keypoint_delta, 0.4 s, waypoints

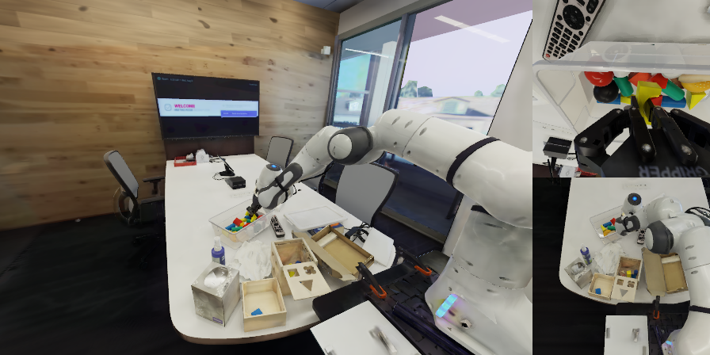R -65 556 948, -29 90 32, -63 7 -77, 16. Camera 656, 1 34 94, 100 -2 0

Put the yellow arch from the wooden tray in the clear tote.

R499521503491498496506497513
